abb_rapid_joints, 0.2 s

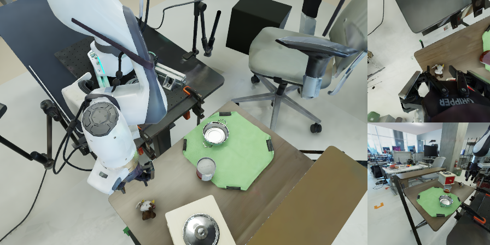R joints -25 27 -2 -132 6 161 -10, 466 -240 96, 3 1 -100, 37 93 2, 64. Camera 760 -299 810, -43 37 -82, 65 76 0
MoveAbsJ [-24.7,27.2,-2.4,-132.5,5.8,161.5,-9.8], vmax, fine, tool0;
g_MoveTo 64.0;

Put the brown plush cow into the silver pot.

MoveAbsJ [-20.7,30.7,-4.3,-126.3,4.3,157.4,-5.6], vmax, fine, tool0;
g_MoveTo 64.5;
